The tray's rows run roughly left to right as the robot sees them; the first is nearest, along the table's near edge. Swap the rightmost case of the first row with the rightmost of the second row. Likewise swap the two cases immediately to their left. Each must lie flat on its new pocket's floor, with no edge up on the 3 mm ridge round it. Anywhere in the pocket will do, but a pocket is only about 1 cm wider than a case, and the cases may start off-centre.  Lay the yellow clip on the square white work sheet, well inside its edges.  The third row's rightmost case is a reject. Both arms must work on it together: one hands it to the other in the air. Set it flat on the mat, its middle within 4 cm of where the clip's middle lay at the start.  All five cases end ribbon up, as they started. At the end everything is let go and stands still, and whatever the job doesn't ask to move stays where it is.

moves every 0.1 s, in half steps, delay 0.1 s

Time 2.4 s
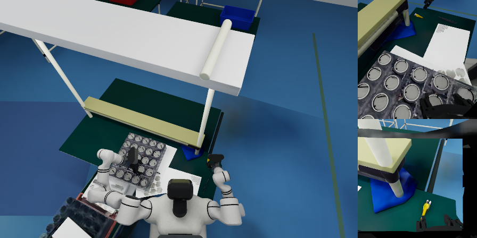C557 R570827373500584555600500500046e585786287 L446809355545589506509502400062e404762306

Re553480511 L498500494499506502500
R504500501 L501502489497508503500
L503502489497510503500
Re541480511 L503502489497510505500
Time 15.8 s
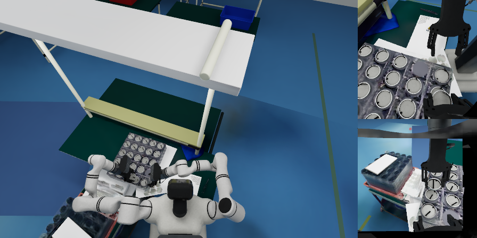C557 R459808336438578500500500600061e563749342 L433810341542591499499500400047e394750292

R462528490
R469524493
R472524498
R476522497
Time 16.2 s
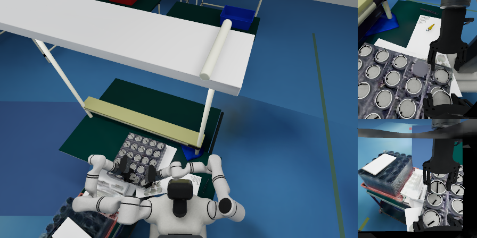C557 R452815335438578500500500600061e556752341 L433810341542591499499500400047e394750292

R480518496e482488503
R484514496e487482506
R492508502
R499510502
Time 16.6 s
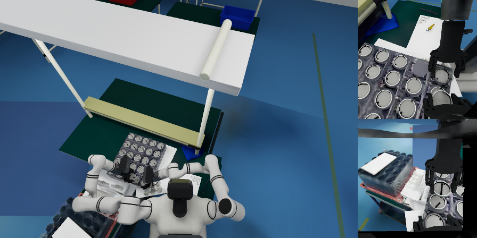C557 R448818335437578500499500600061e553751340 L433810341542591499499500400047e394750292

R500512500
R498514499
R498510501e498484507
R499508498e498480509
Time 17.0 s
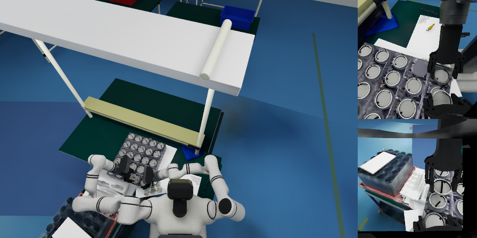C557 R448821334438578499499500600061e553752340 L433810341542591499499500400047e394750292

R499504504
R499504504500500500476
R499502502500500500476
R500500500501500502485
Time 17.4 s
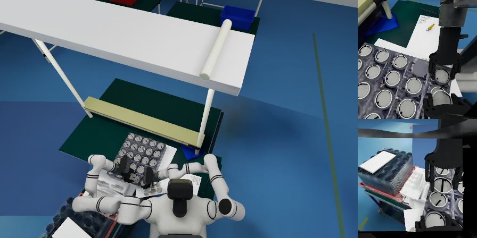C557 R448822335438578500499500600050e552750341 L433810341542591499499500400047e394750292

R499498498501500502490
R500498500500500500490
R501500502500500500490
hold
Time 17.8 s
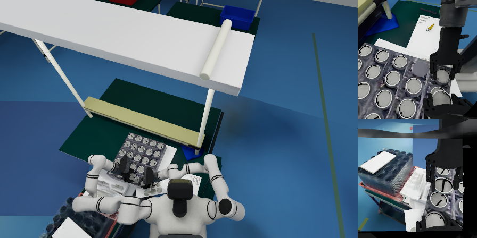C557 R448822334437578499499500600047e553749341 L433810341542591499499500400047e394750292

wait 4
R500474500
R500450500
R508442519500502500490
R521448537499506498490
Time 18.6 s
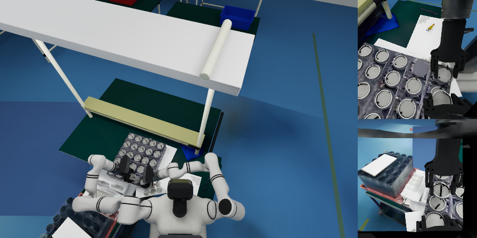C557 R448815335437578499499500600047e553746342 L433810341542591499499500400047e394750292

R515468531
R519488536502504499490
R529498548500506500490
R532500559500508500490
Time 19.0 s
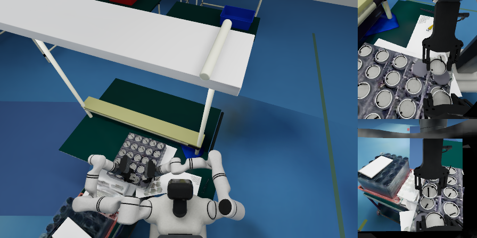C557 R452810342437578502502500600047e557742344 L433810341542591499499500400047e394750292

R530500552500508500490
R526498545498508501490 L519500494
R523498541498506501490 L538500489
R519498536 L559500481
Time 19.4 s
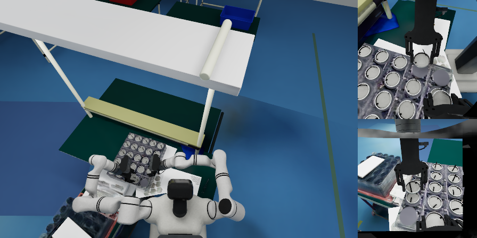C557 R458810353438578505507500600047e563742345 L436810341542591499500500400047e394751292

R515498531500504500490 L568500478
R510498520 L549500483
R509500518500504500490 L544512487
R513500521 L554526484
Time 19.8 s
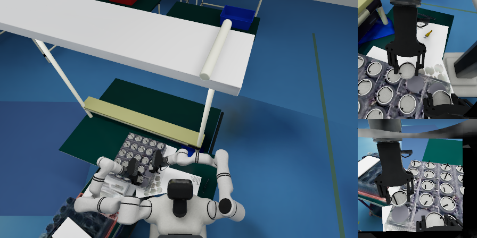C557 R461810358438578506509500600047e565742345 L447810337542591499499499400047e395754291

R511498522498504501490e510510497 L536538489
R509498516e508510498 L512546499
R506504505 L502538501
L504526501
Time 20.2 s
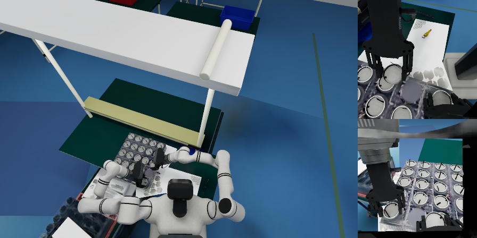C557 R463810362438578507511500599047e567743345 L452818335542591499499500400047e398759290

L502516501
L502512501
L501506502500500500516
L500502500500500500516
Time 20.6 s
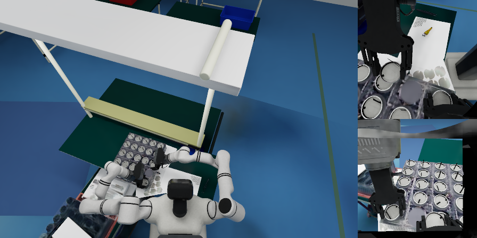C557 R463810362438578507512500599047e567743345 L452821335542591499499500400048e399761289

L500500500500500500512
L501500502
L501500502
hold
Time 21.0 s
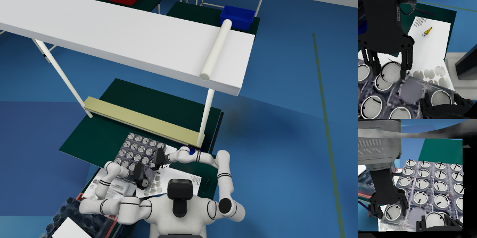C557 R463810362438578507511500599047e567743345 L452821335542591499499499400061e399760289

hold
L490478503
L477458507
L458456512
L450464513
L455470511
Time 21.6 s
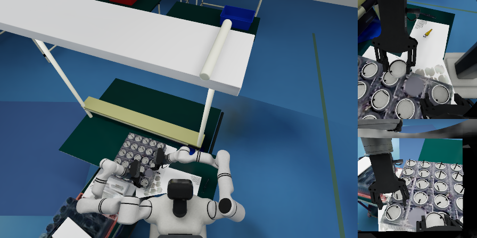C557 R463810362438578507511500599047e567743345 L447814337543590499499500400061e396756290

L465474508
L476484505
L480488504e498496501
L481486506
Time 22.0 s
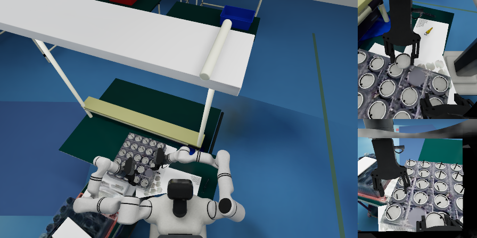C557 R463810362438578507511500599047e567743345 L440810338542591499499499400061e395752291

L485488505
L487490504
L488490503
L488490503
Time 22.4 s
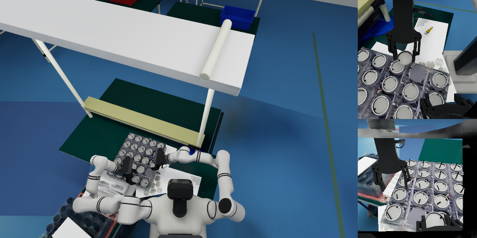C557 R463810362438578507511500599047e567743345 L437808339542591499499499400061e394751292

L488492503
L488492503
L493492504
L497496503
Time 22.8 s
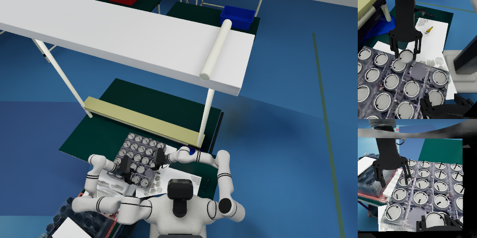C557 R463810362438578507511500599047e567743345 L435807340542591499499499400061e394750292

Le496492495
Le496492493
hold
hold
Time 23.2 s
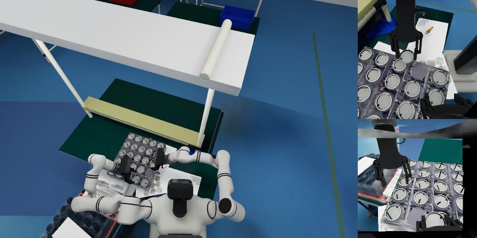C557 R463810362438578507511500599047e567743345 L435806340542591499499500400061e393749292

hold
R485498484 L502518499
R471498465 L506536500
R458510450 L512554499
R456520448 L515560500
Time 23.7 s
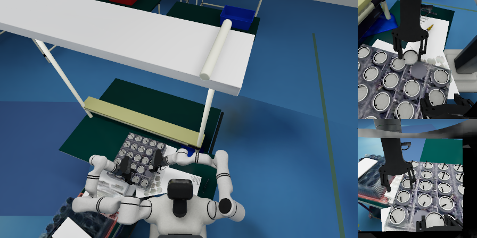C557 R460811358438578507513501599047e564743344 L435811340542591499499499400061e394751291

R468516462 L510542499
R485526484 L506528500
R496544499 L502526501
R499540498 L502522499
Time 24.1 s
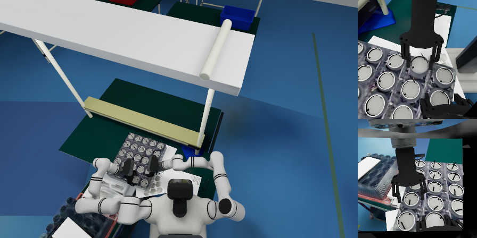C557 R455816352438578507512500599047e559746343 L437819340542591499499500400061e396755290

R497526497 L502514499
R498514499 L502508499502500499476
R500512500 L502504501502500499476
R498506501502500501516 L502500501500500500485
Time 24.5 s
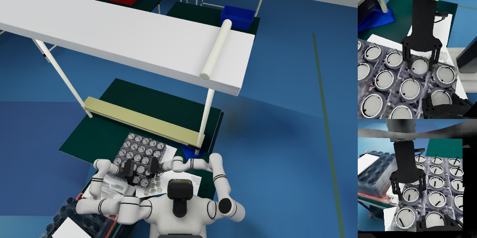C557 R455821352438578507512501599047e559749342 L437822340542591499499500400049e397757289

R498502501502500501516 L502500501500500500491
R498500499500500500511 L502500501500500500491
L501500502500500500491
hold
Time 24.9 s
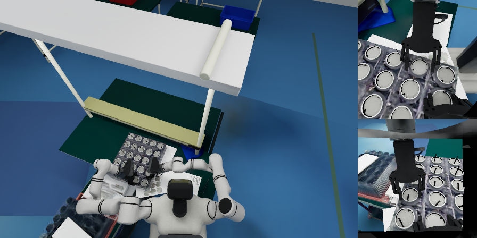C557 R455822352438578507512500599061e559750342 L437822340542591499499500400046e397757289

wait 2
R487472506 L501476502
R477448513 L499452502
R463442523 L479438527
R456450528 L460436547
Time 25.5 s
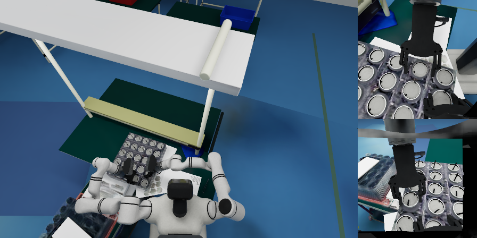C557 R451815353438578507512500599061e556746343 L436816341543590499499499400046e396754291

R470472513 L460444554
R491492498 L469460543
L474470533
L480476525
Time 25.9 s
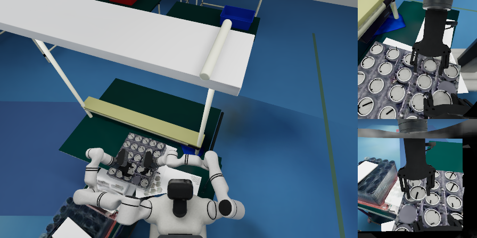C557 R446810356438578507512500599061e551742343 L429806351542591500499500400046e394747300

L488484516
L489486512
L489488512
Re501486504 L491488511
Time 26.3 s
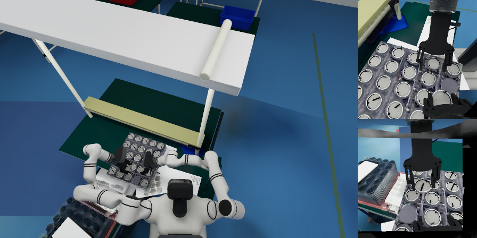C557 R446810356438578507512500599061e551742343 L426803354542591500499500400046e394743304

Re501484504 L492490509
R497496503 L490492507
L492492507e497478505
L492492509e497478503
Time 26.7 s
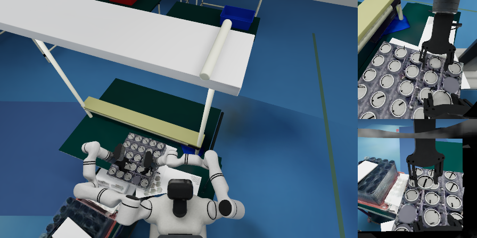C557 R446810356438578507512500599061e551741343 L425802356542591499499500400046e395741306

L491488513
L495492506
L500496500
hold
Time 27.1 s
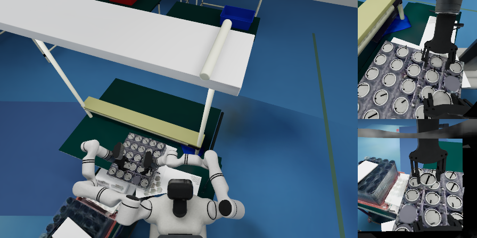C557 R446810356438578507512500599061e550741343 L424800357542591500499500400046e394739307

hold
R487518504
R474530505
R471534494
R475524493
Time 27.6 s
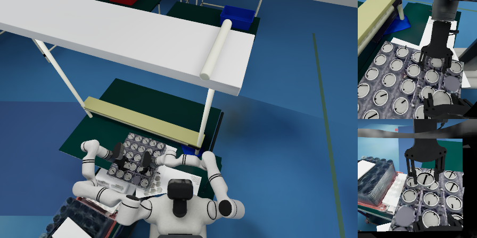C557 R443814358438578508512500599061e547742342 L424800357542591500499500400046e394739307

R486520494
R490518495
R494520495
R496518495e496496499
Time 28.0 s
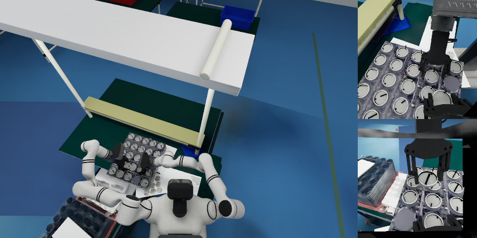C557 R441818358438578508512500599061e544744340 L424800357542591499499500400046e394739307

R499516496e496492501
R496508501
R499508502
R499510496
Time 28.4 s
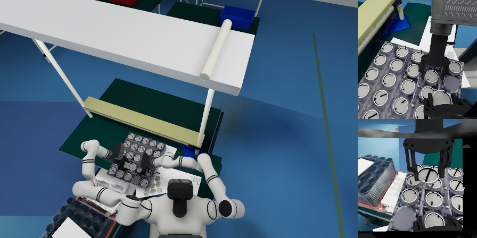C557 R440821358438578508512500599061e543744340 L424800357542591499499500400046e394739307

R498512494
R499508496500500500476
R499504496500500500476
R501502498500498500485
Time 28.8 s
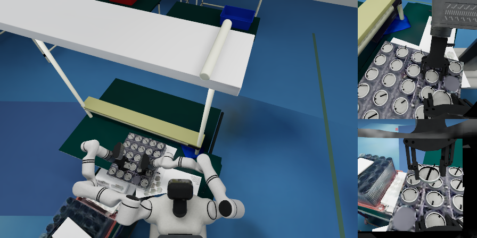C557 R440822358438578508512500599050e542745339 L424800357542591499499500400046e394739307

R501502498500498500491
R501502498498500501491
R500502500498500501491
Re499492502
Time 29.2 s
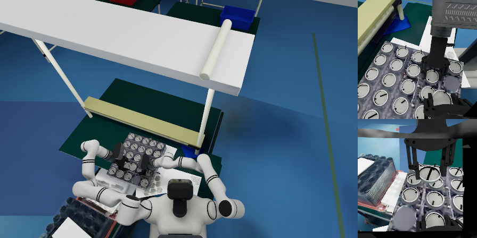C557 R440822357438578507511500599047e542745339 L424800357542591499499500400046e394739307

Re499492502
hold
hold
hold
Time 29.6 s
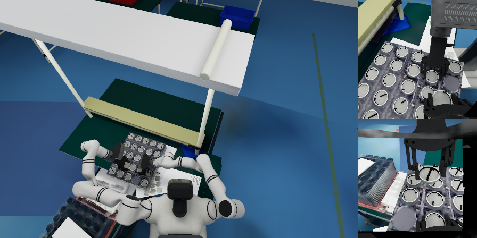C557 R440822357437578507511500599047e542744340 L424800357542591499499500400046e394739307

hold
R501476498
R501450498
R489438484502496501490
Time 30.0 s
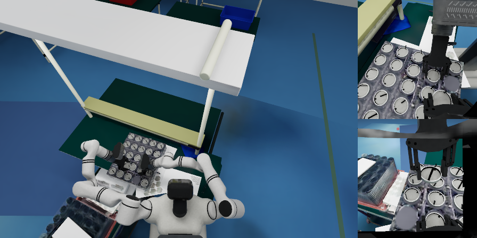C557 R440820356438578506511501599047e542742340 L424800357542591499499500400046e394739307

R483444463502492501490
R482458461502492501490
R482480459502490501490
R477498444502486501490
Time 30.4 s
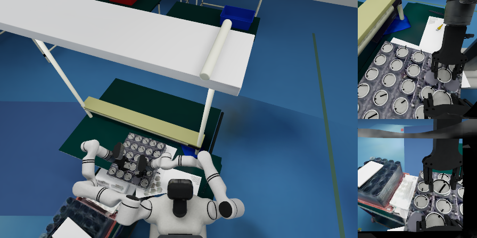C557 R438811349438578504507500600047e542737341 L424800357542591499499500400046e394739307

R474504435501486502490
R482526459501492502490
R491548484 Le497490497
R496544495 Le497488497
